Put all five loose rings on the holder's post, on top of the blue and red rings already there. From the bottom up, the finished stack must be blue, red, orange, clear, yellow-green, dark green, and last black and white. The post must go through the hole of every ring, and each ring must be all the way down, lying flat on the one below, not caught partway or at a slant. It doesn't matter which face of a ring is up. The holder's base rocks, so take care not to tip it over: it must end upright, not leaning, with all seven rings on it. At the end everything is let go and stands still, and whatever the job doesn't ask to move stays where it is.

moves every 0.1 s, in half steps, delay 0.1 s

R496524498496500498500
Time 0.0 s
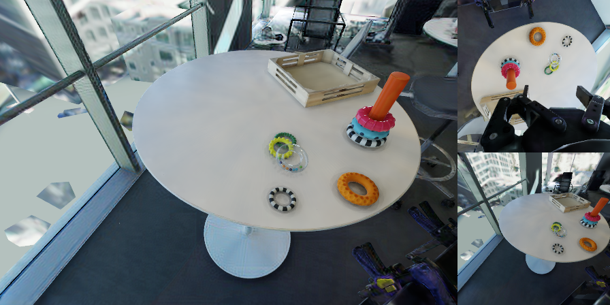C546 R588519338472596510408476470088e657452222

R491546497491498494500
R484572494484498489500
R480588494481496486500
R476592496479496485500
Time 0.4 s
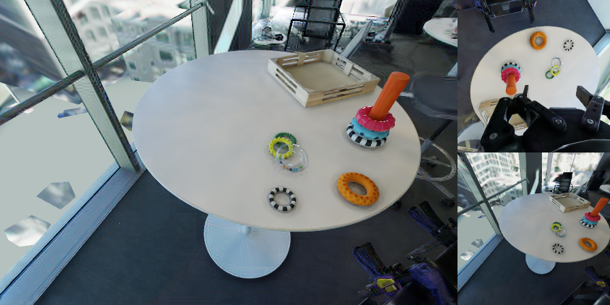C546 R588525337475597505407478470088e656451225

R476594496476496482500
R475594497474496481500
R476586499474496479500
R475584502472496478500
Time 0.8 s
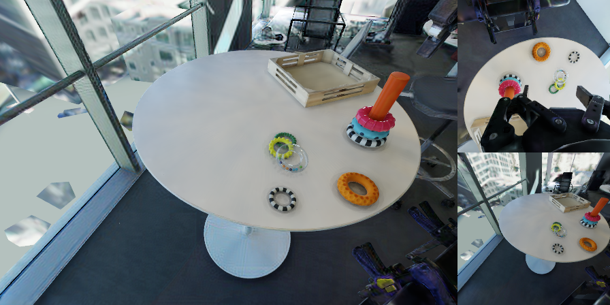C546 R585541335483598493406481470088e650448235

R475582502469496477500
R479572501470498476500
R479574501469498477500
R478576500468496476500
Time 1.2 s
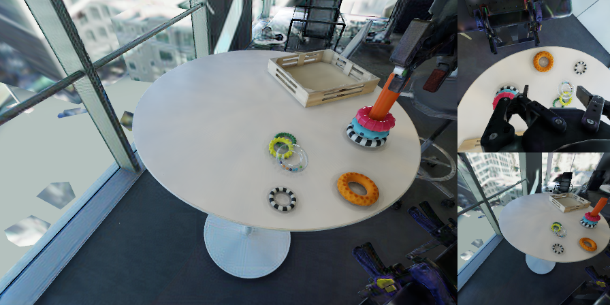C546 R582554333492597479406486470088e642447248

R481568500470496476500
R481572500470496476500
R479576501468496476500
R481572500470496476500
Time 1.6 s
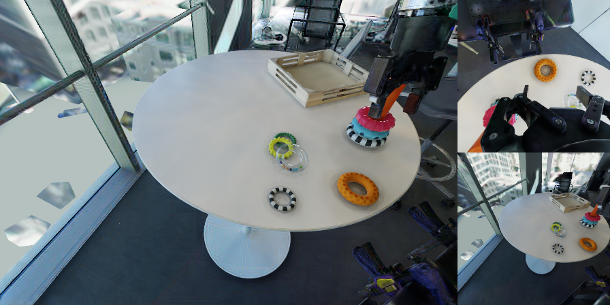C546 R580567332502594465405490469088e633450262

R479576501470496476500
R478580500470496476500
R478582500472496478500
R483556504479498482500
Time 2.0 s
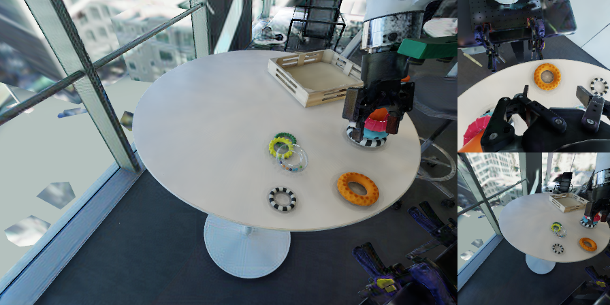C546 R577579330511587452405494468088e623455275

R486550504480498484500
R488542503484498486500
R488536500485498488500
R488534500487498487500
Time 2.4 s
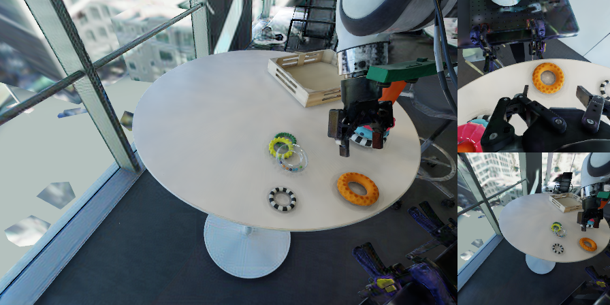C546 R576590329516582444406497467088e616462285

R490528499488498489500
R491516501492500491500
R494510502495500492500
R496504500496500493500
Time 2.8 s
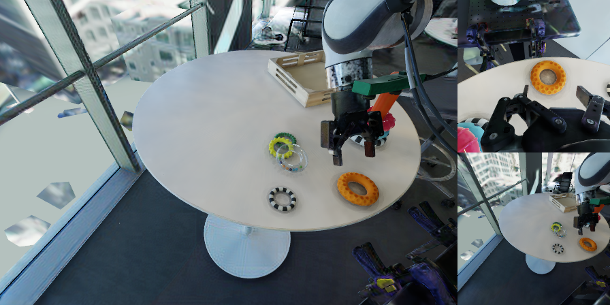C546 R575596328519578441406498466088e613467290

R496502498497500492500
R496504498498500494500
R496506498498500494500
R496508498498500494500
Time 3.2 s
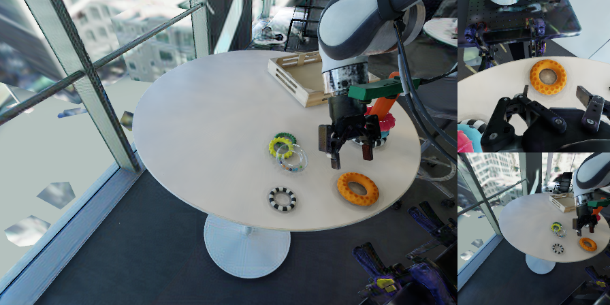C546 R574598328520577440406498466088e612468291

R497504502
R496502505
R496498505
R496496505
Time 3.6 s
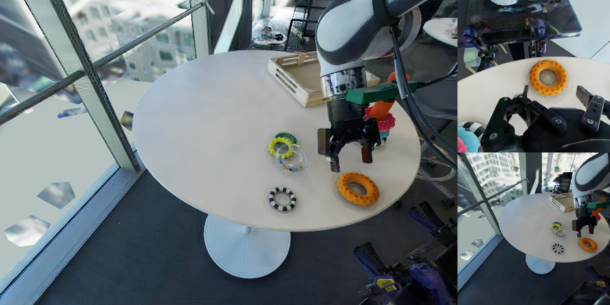C546 R574599327521577439406499466088e611469291

R496494505
R496494505
R498494504
R499496503
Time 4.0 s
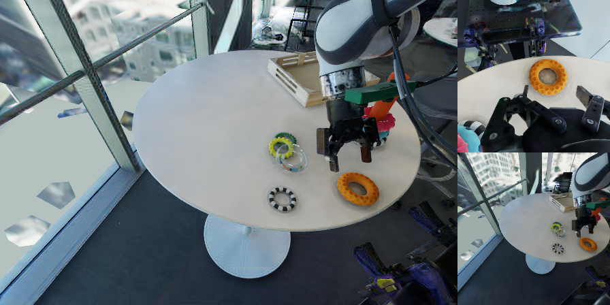C546 R574599328521577440406500466088e611469292

hold
hold
hold
hold
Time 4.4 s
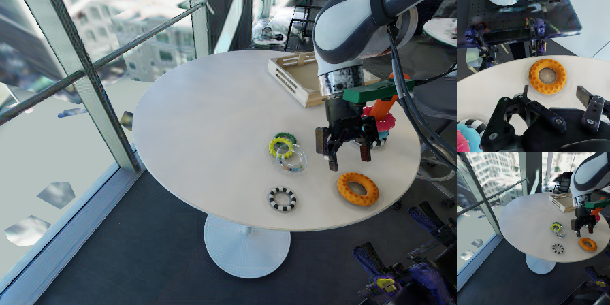C546 R574599328522577440406501466088e611470292

hold
R506508491
R510520482
R513530472
R515536469
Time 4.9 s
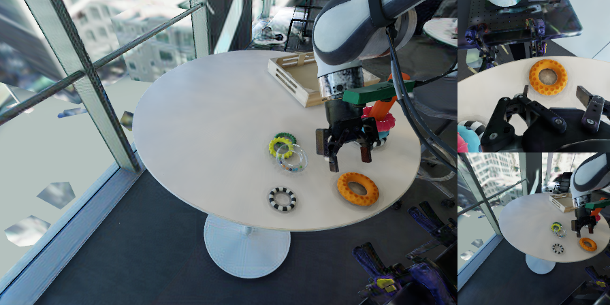C546 R574599327523576439406501466088e611470292

R512534474
R508532478505500504500
R504528481506500506500
R504526483506500506500
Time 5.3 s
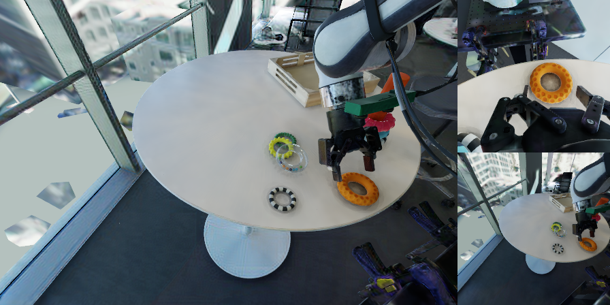C546 R576603323524575438406502466088e610470293

R503522486506502506500
R503520486506502506500
R502520484506502506500
R500518486504502507500
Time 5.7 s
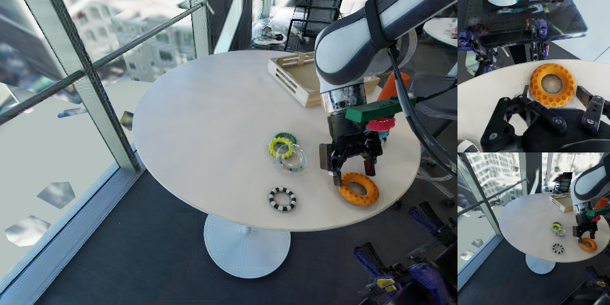C546 R577606322524575438406502466088e610470292

R499518487504500507500
R500516488504502507500
R498514489504502507500
R497514492504502507500
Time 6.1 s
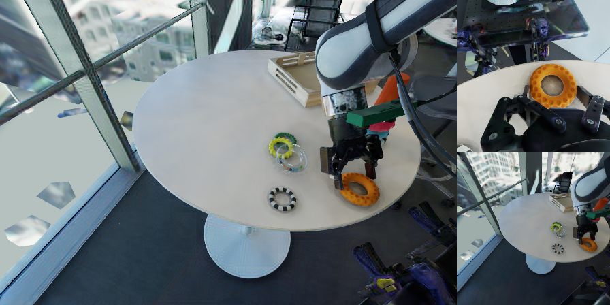C546 R578607321524575438406502466088e610470292

R496512493504502507500
R497510495504502507500
R495510496504502507500
R495510496504502507500
R496506493503500505500
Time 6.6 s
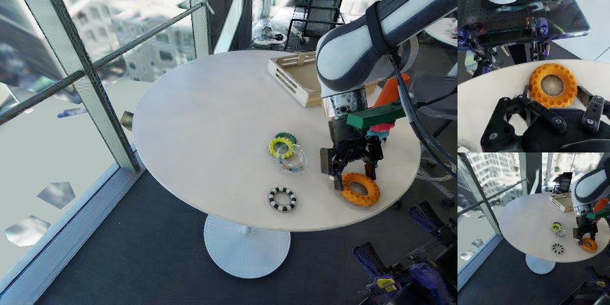C546 R578608321523576439406502466088e610470292

R497502492
R497498495
R498494497
R499492498
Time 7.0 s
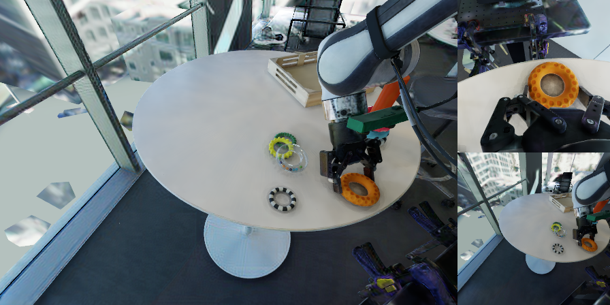C546 R577609320522576439406501467088e610470292

R500494500
R500496500
hold
hold
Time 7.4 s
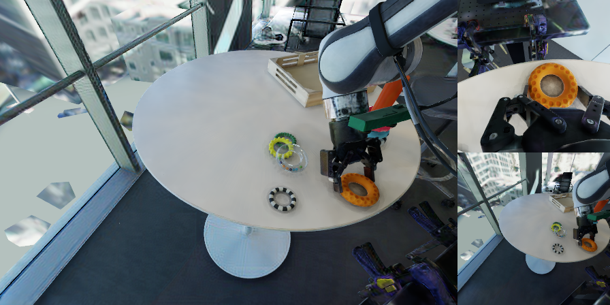C546 R577608320522577440406500466088e610470292

hold
hold
R503500501500502500460
R503500501500502500460
R503500501500500500460
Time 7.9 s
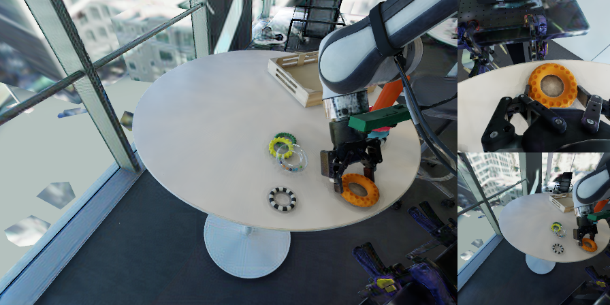C546 R577608319522577440406500466084e610469291

R503500501500500500460
R502500499500500500460
R502500499500500500460
R502476499
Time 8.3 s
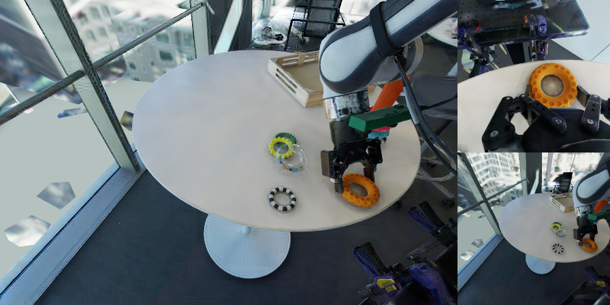C546 R577608319521577440406500466083e611469291

R502454499
R504412507
R508376509
R517348522
R524338534
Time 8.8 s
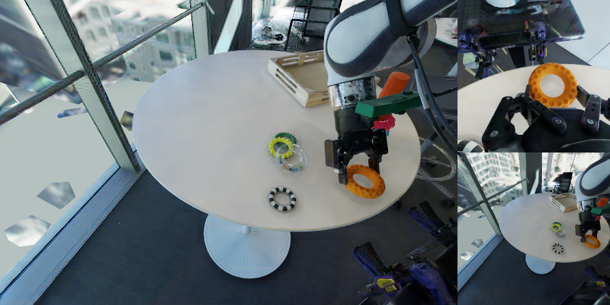C546 R577598321521577440406499467083e614465287

R532340553
R541350567
R550364582497498495490
R555376593496498493490
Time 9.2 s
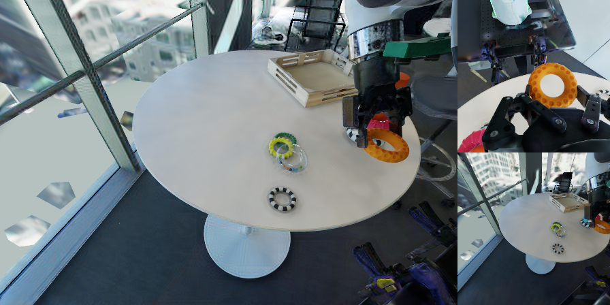C546 R580575327518578440405498468083e620459281

R559392607496496493490
R561402617496496493490
R556428616495496492490
R551452612495496492490
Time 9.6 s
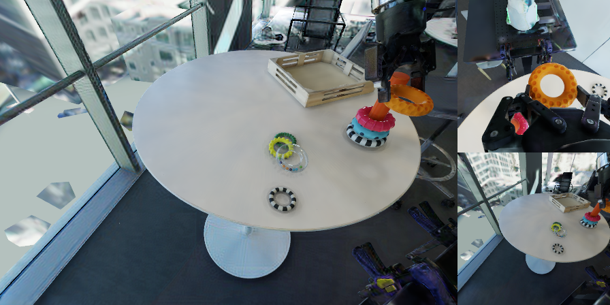C546 R588558341518579441405497468083e623459282

R548472607494496490490
R536488582494496490490
R533500577494498490490
R531504570494498490490
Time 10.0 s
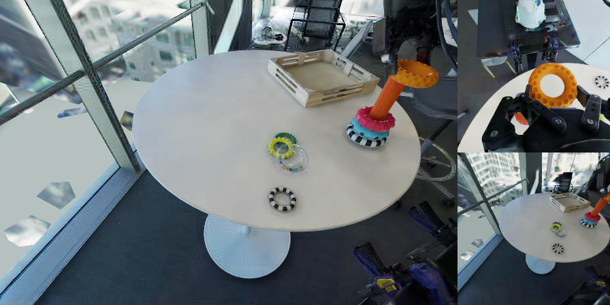C546 R594553354518579441405497468083e622463289

R532506568494496490490
R533504562495496492490
R530504554495498492490
R524500541495498492490
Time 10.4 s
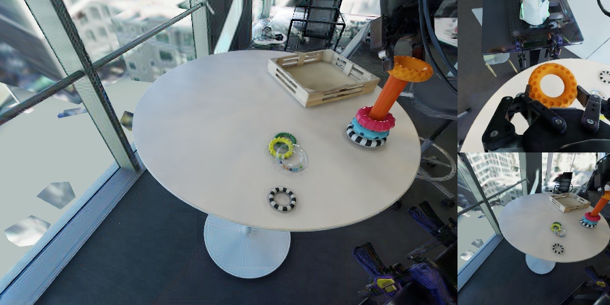C546 R597555361518579441406497467083e621467295

R522502534495498492490
R519506530495498492490
R520508528495498492490
R522510526495498492490
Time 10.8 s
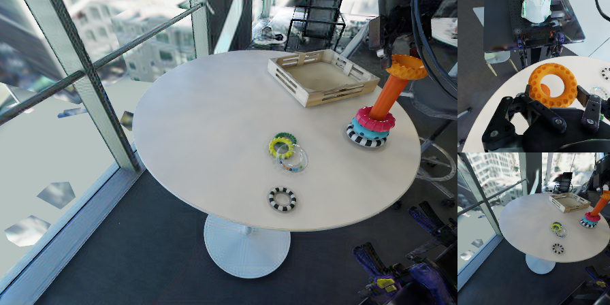C546 R598556365518578441406497467083e621470298

R523510525495498492490
R523510525495498492490
R520506520495498492490
R518502517496498493490
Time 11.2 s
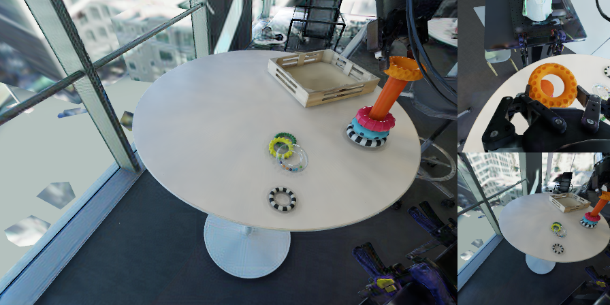C546 R599557367519578440406497467083e621472300

R516498514497498492490
R516496511497498492490
R516496511497498492490
R515496509496498493490
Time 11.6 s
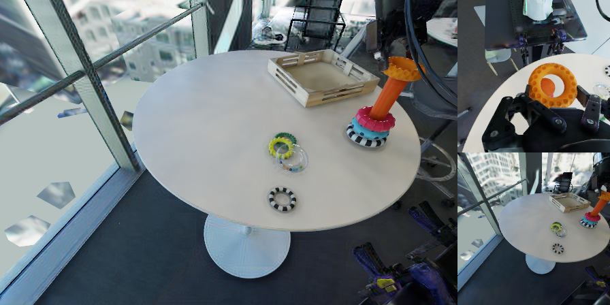C546 R599558368519578440406498467083e620473301

R511498510496500493490
R505500508
R502502506
hold
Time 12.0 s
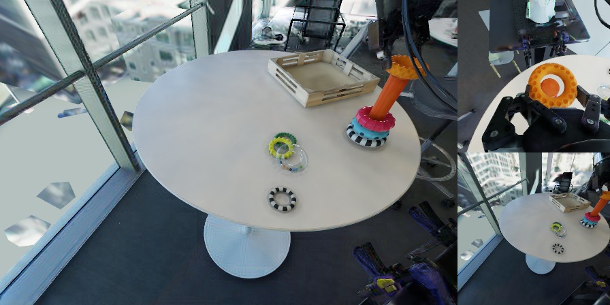C546 R601557369521577439406500467083e620474302

hold
R496498498
R498496497
hold
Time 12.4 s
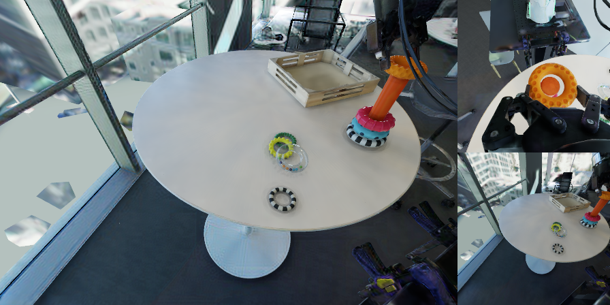C546 R601558369522576439406500466083e620476303

hold
hold
hold
hold
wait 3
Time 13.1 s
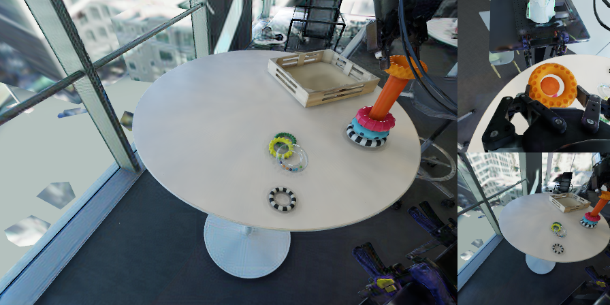C546 R601558369522576439406500467083e620476303

hold
hold
hold
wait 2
R502504496
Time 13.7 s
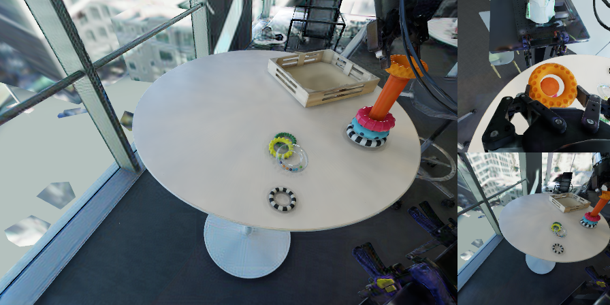C546 R601557369522576439406500467083e620475303

R503506498
R502512499
R501518502
R500526504
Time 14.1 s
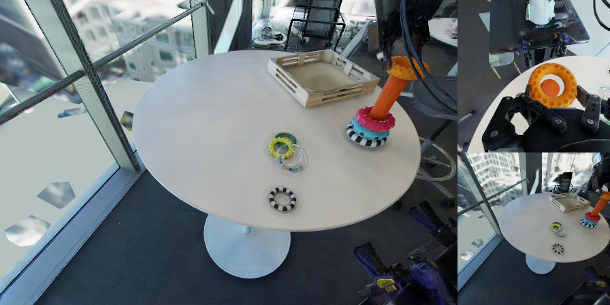C546 R601558368522576438406500467083e620475303

R500532507
R498540511
R496546512
R496560512
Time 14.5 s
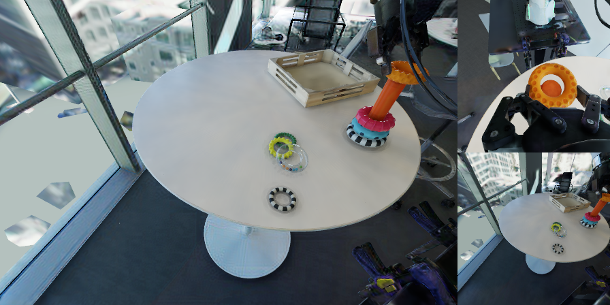C546 R602560367522575438406500467083e620475303

R496572512
R496582512
R497588514
R497588514
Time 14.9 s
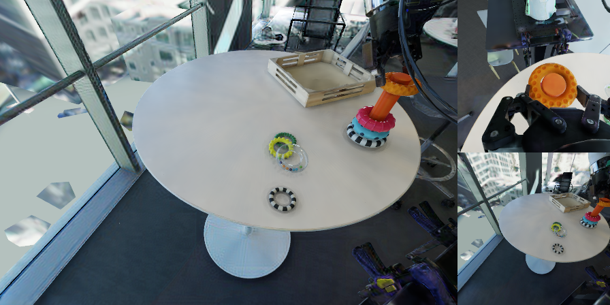C546 R602568366522575438406500467083e620476303

R495584515
R495568515
R494558516
R495550518
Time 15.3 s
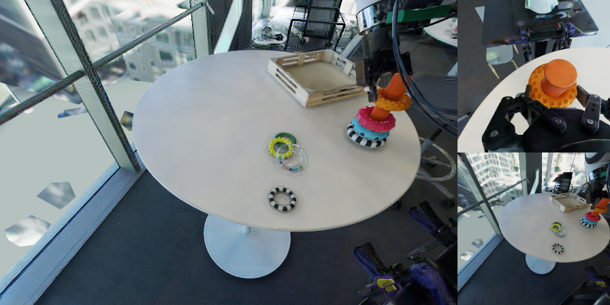C546 R602578366522575438406500467083e619478305

R495544518
R495542518
R494540516
R494536516
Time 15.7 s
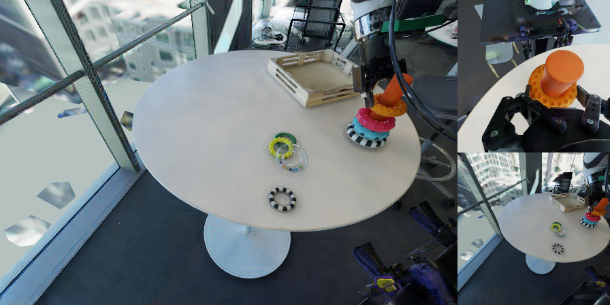C546 R602582366523575438406501467083e619480306

R494536516
R494536516
R494536516
R494532516
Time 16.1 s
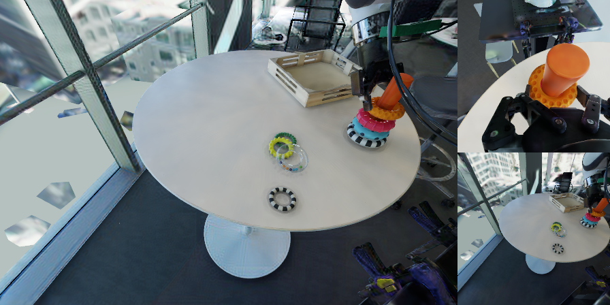C546 R602584366523575438406501466083e618480307

R494528516
R494524516
R494520516
R494516513
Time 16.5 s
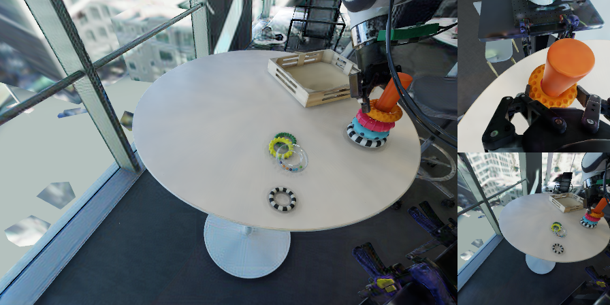C546 R602586367523576439406501466083e618481307

R495512510
R495506508
R495500508
R496500505
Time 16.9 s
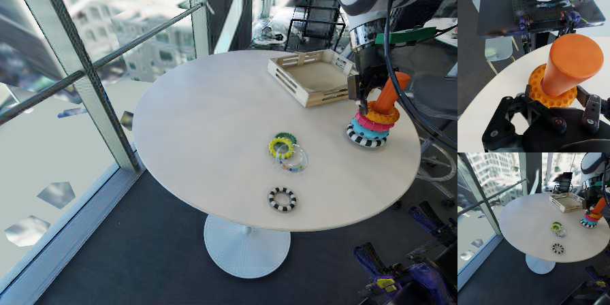C546 R602588368522576439406501467083e618482308

R498500504
hold
hold
R502500499500498500514
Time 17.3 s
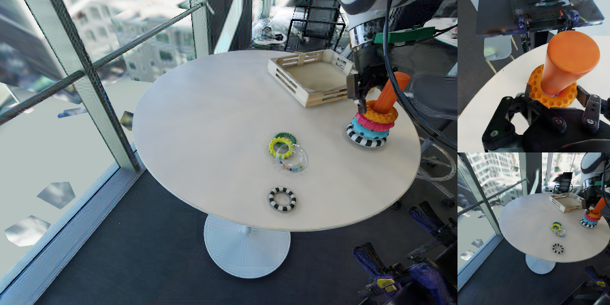C546 R601588368521577439406500467083e618482308

R502500499500498500506
R502498499500498500506
hold
R496482512
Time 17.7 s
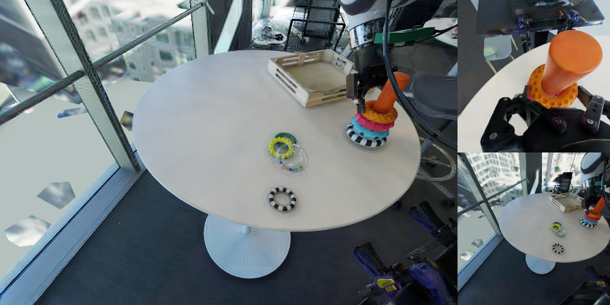C546 R601588368521576439406500467088e618482308

R492466524
R478446536
R467432538
R443442522
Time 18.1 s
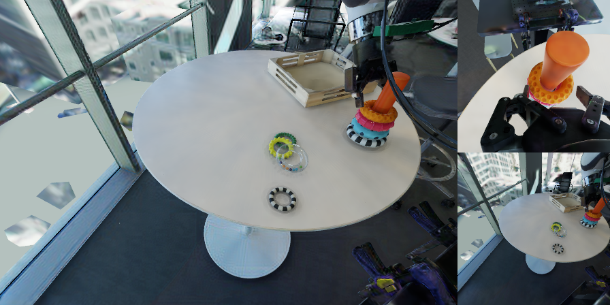C546 R600584372521578441406500467088e617483309

R422458505
R422476490
R417492475498502497500
R416500466500504496500
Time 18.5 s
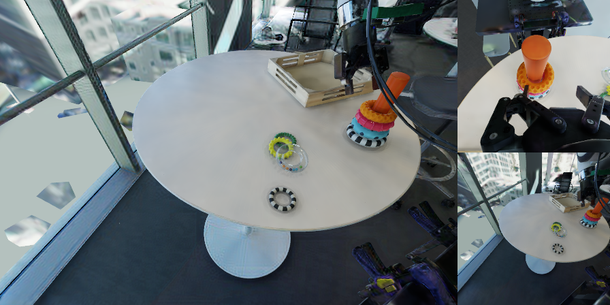C546 R589578374521578441406499466088e615486309

R416502459502504496500
R417506456508506497500
R416512454516510499500
R420516449519512500500
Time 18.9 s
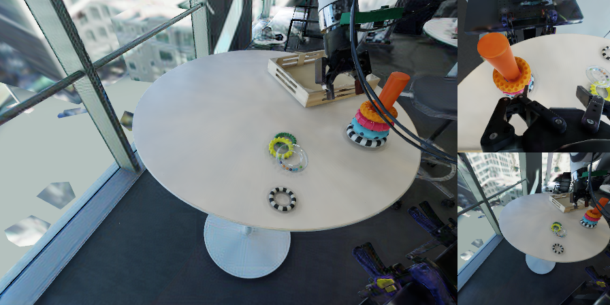C546 R576580370520579442406500467088e610487308

R425514439522512500500
R430512431524514501500
R432510427525514503500
R436512422525514503500
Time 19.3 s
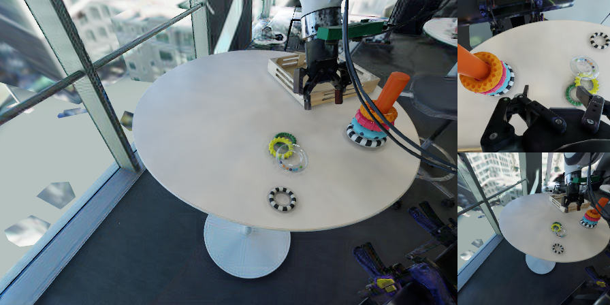C546 R562585365517585451404502472088e607483302

R441514419525514503500
R445516421524514504500
R468508435517510504500
R475508440514510503500
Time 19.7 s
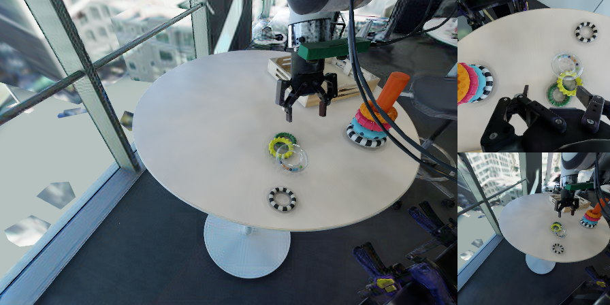C546 R550589357512591461403504478088e605476295

R480508446511508502500
R479510449511508502500
R479508452510506501500
R481506455508506502500
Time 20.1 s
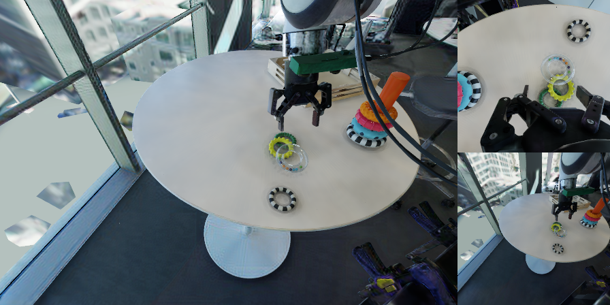C546 R545592352510593466402503481088e604473291

R491500463507504500500
R496498467506504501500
R499498469
R499500469
